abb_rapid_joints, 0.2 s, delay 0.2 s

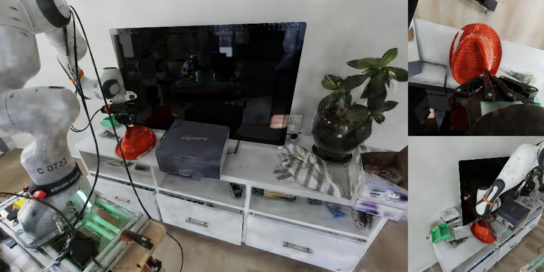R joints 47 35 -15 -122 20 157 -6, 481 287 114, 0 1 -100, -39 92 1, 4. Camera -167 -636 695, 71 45 -54, 50 -86 -6
MoveAbsJ [47.5,34.6,-15.1,-121.8,20.5,157.0,-5.9], vmax, fine, tool0;
g_MoveTo 4.1;

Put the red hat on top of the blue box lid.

MoveAbsJ [51.8,22.6,-21.6,-127.4,14.6,149.7,-3.3], vmax, fine, tool0;
g_MoveTo 0.0;
